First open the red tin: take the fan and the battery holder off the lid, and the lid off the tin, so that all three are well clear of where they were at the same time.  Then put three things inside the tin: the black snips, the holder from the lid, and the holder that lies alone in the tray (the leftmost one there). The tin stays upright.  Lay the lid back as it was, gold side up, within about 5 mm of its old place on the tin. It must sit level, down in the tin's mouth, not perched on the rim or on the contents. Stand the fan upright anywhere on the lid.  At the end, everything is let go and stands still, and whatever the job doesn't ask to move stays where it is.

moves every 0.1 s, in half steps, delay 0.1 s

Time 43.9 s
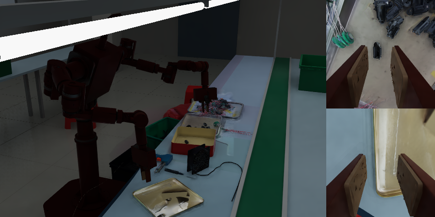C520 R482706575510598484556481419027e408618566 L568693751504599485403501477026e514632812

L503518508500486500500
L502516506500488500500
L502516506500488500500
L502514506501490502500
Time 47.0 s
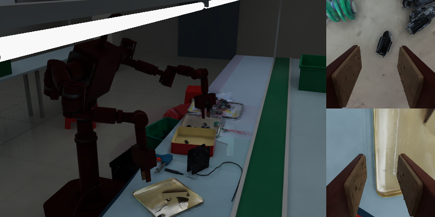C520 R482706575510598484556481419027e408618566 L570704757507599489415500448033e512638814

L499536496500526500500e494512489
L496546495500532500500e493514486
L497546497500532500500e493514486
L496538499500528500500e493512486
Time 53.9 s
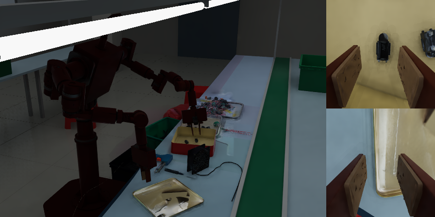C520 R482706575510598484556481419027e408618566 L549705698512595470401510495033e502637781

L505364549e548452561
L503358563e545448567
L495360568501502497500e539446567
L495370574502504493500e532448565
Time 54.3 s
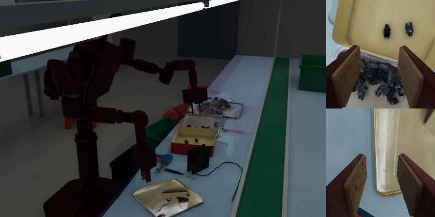C520 R482706575510598484556481419027e408618566 L549680707510595470401508494033e511628792

L494392570502502493500e525458557
L493422558502500493500e516468543
L496454536e510480526
L498482513e503492508
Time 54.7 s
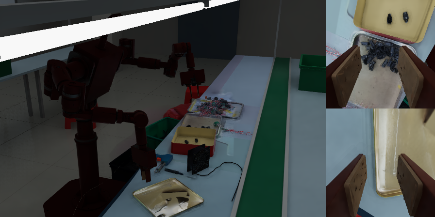C520 R482706575510598484556481419027e408618566 L547655723514595471401513495033e516619804

hold
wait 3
R503500501e503500501
R506498506502506499500e506500504
R512496515503512497500e511502507
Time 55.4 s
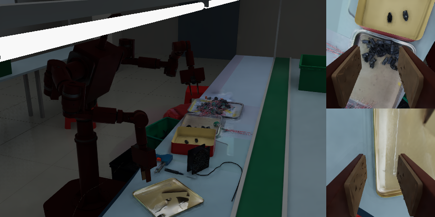C520 R482706575510598484555481419027e408618566 L547654724514595471401513495033e517618805

R519494523502518495500e516502509
R525494529502522495500e522502513
R527492535504526494500e524502515
R529490540505530492500e525502516
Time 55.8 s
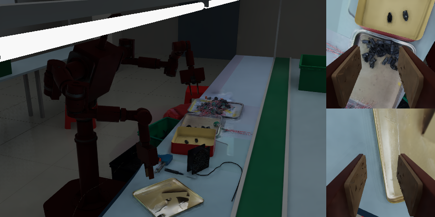C520 R485705579512598485544481412027e411618568 L547654724514595471401513495033e517618805

R533490543505532490500e528502518
R534488547505534492500e531504521
R534486552507536491500e532504523
R534486554509538490500e532502523
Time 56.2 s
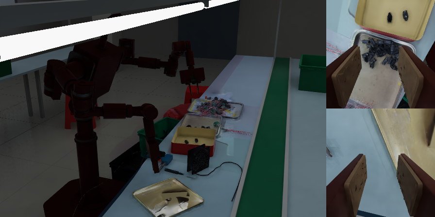C520 R492703589514598485518483403027e417619572 L547654724514595471401513495033e517618805

R532486552507538491500e532502524
R530486553507536491500e530502525
R530486553509534490500e528500524
R527486550508534493500e526500525
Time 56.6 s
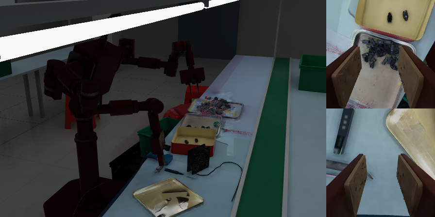C520 R499700600517598487487489401027e424619577 L547654724514595471401513495033e517618805

R523488547508530493500e526500525
R520488544508526493500e520500520
R515490535507524495500e518500519
R513492529505520496500e514500516
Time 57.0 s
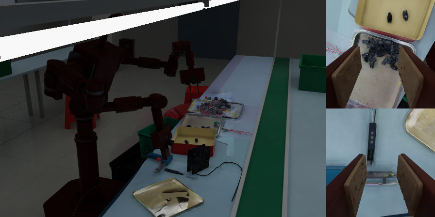C520 R504697611520597488461497408027e429619582 L547654724514595471401513495033e517618805

R510494522503514497500e510500511
R507496512501506497500e506500506
R501498504e503500501
hold
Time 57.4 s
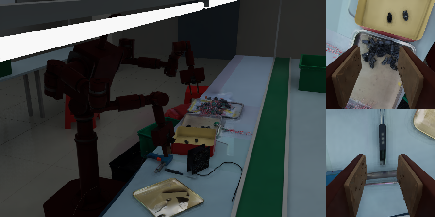C520 R506696615521597488453500412027e431620585 L547654724514595471401513495033e517618805

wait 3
R511524496e505514507
R529580485e508544523
R530622478500498500500e510564533
R517604483e503554526
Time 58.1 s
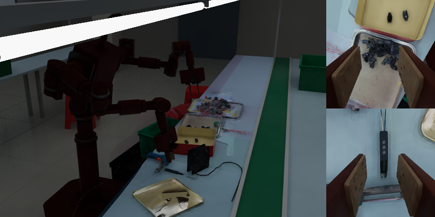C520 R510706612522597488453500412027e432624587 L547654724514595471401513495033e517618805

R505546492e500524513
R500510500
hold
hold
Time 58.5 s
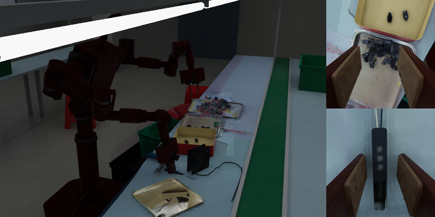C520 R511717610521597488453499412027e433630590 L547654724514595471401513495033e517618805

hold
R500500500500498500473
R500500500500498500473
R500500500500500500489
R500500500500500500489
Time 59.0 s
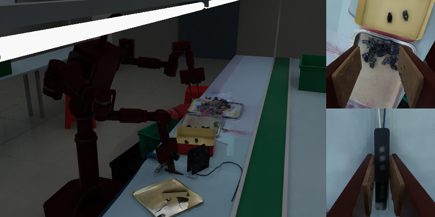C520 R511717610521597488454499411011e433630590 L547654724514595471401513495033e517618805

R500500500500500500489
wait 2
R500490500
R500482500
R500476500
R499474498
R500472500
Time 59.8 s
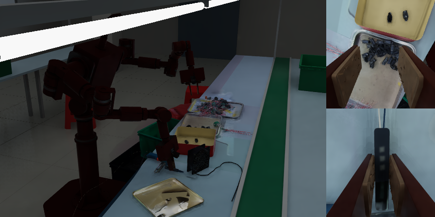C520 R512714611521597488454499411011e433629589 L547654724514595471401513495033e517618805

R500478500
R502490499
hold
hold
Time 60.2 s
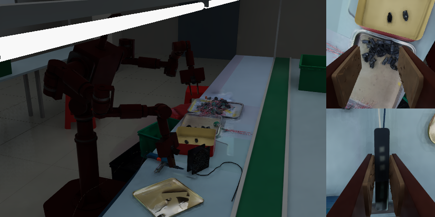C520 R512709611521597488454500411011e433626588 L547654724514595471401513495033e517618805

hold
R504442499e504470492
R504334499e507416483
R500316500e502406482
R499406498e502452493
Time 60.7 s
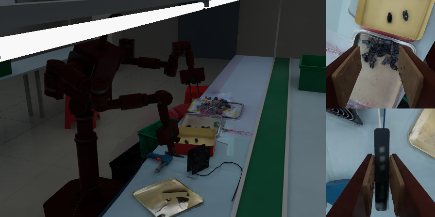C520 R512688611521597489454500411011e433618587 L547654724514595471401513495033e517618805

R499482498
hold
hold
hold
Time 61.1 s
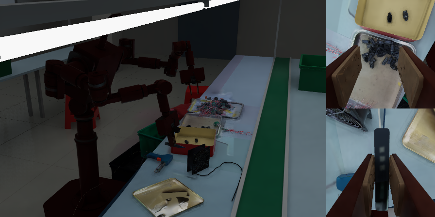C520 R512681611522597489454500411011e434612587 L547654724514595471401513495033e517618805

R516500522500492500490e512502515
R556500580500472494490e541510553
R590500648500450487490e564516596
R597500697500440487490e572518629
R583500719498438488490e565516645
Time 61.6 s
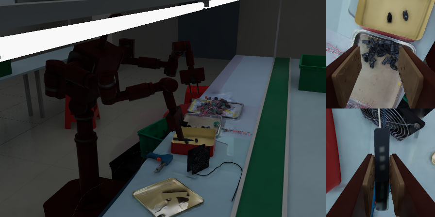C520 R525681632529595495479501402011e442614599 L547654724514595471401513495033e517618805

R554500697498446490490e544512629
R526500631500466494490e524508583
R506500553499488496490e507504531
R499500509
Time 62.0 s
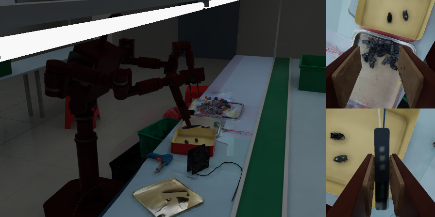C520 R536681666536593504512500401011e451617622 L547654724514595471401513495033e517618805

R500500500
hold
hold
R506518504502498499490e500510506
R516566514502496499490e500534523
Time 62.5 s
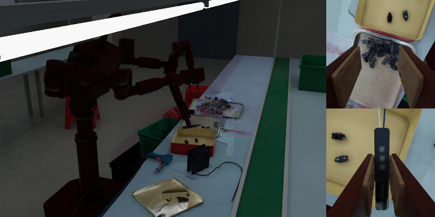C520 R536681666536593505512500401011e451618623 L547654724514595471401513495033e517618805

R519618523502494499490e497556546
R510644528500492500490e494566555
R501634525499494498490e491560552
R494588519499496498490e491540533
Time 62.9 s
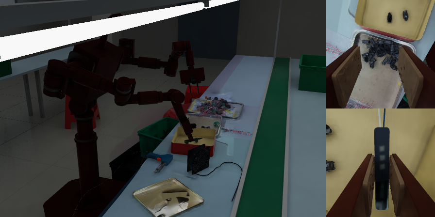C520 R539706671537593507517500402011e450628631 L547654724514595471401513495033e517618805

R493536509e497516516
R499506503
hold
hold
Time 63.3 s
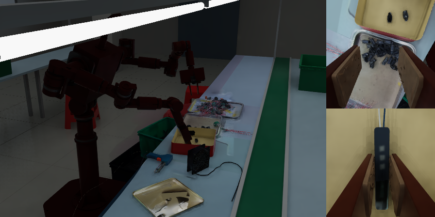C520 R538714672537593507518500402011e449633635 L547654724514595471401513495033e517618805

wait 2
R500500500500500500516
R500500500500500500516
R500500500500500500505
hold
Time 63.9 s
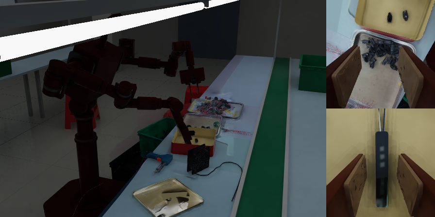C520 R538714672537593507519500402027e449633635 L547654724514595471401513495033e517618805

hold
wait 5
R501482496e501492491
R500434483501498502500e505474466
R492388467499496503500e506452440
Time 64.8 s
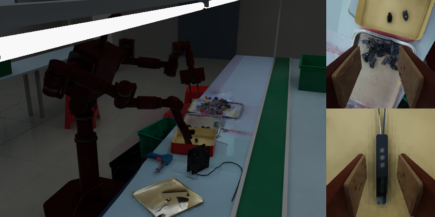C520 R538711672536593507519500402027e449631632 L547654724514595471401513495033e517618805

R478372457497496503500e501442427
R468384458494494502500e498444435
R472424470494496502500e497462456
R490472484e499484485
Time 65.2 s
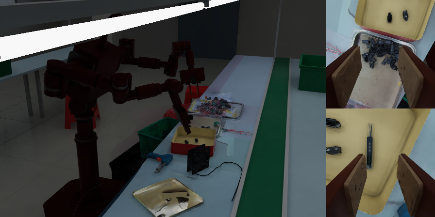C520 R533686664534594506523498403027e450621620 L547654724514595471401513495033e517618805

R499496498
hold
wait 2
R498502484498500501500e497500492
R492508448494496502500e490502467
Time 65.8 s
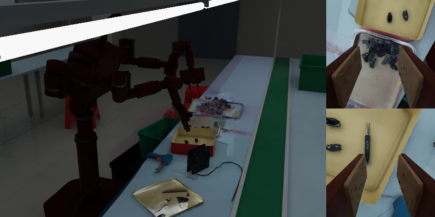C520 R533684663534594505523497403027e449619616 L547654724514595471401513495033e517618805

R479516401489492504500e476506434
R463524356485488505500e460508408
R442530327484486508500e442506387
R419532312481486511500e427504382
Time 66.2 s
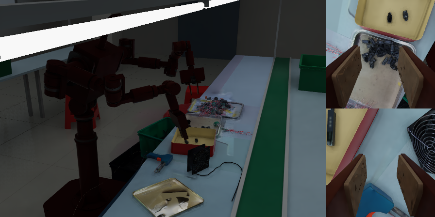C520 R528687644532595500529491405027e445620605 L547654724514595471401513495033e517618805

R398530307479484514500e412500381
R383530319483482517500e401496391
R373526337485482518500e397494403
R369522356487486517500e396490418
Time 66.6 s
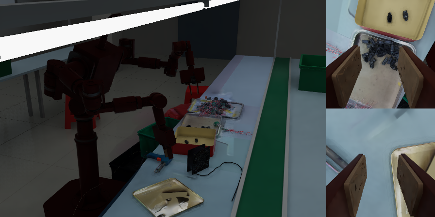C520 R508693604522597491544481412027e427620580 L547654724514595471401513495033e517618805

R381516388491488516500e407488438
R407510419492492513500e429490458
R443504455496496508500e458494477
R479502482e482498492
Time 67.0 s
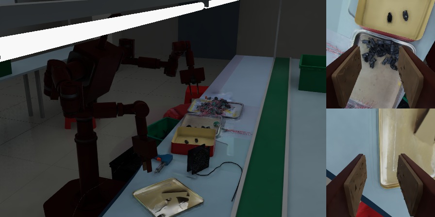C520 R483697579512598485555481419027e408618566 L547654724514595471401513495033e517618805

R497500497
hold
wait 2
R509538495e506518506
R518612485e518554519
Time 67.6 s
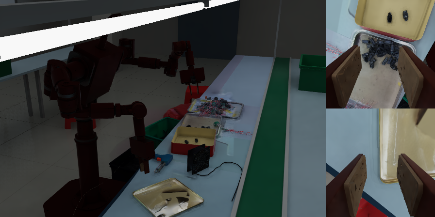C520 R480699577511598485556481419027e406619565 L547654724514595471401513495033e517618805

R511626483e516560522
R502564493e506530511
R499514503
hold
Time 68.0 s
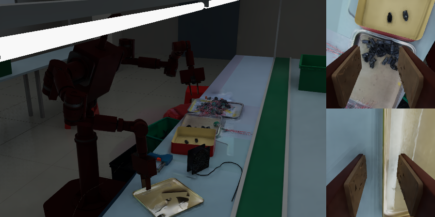C520 R482717575510598485556482419027e408627568 L547654724514595471401513495033e517618805

hold
hold
R501500497500498500473
R502498495500500500473
R502498499500500500495
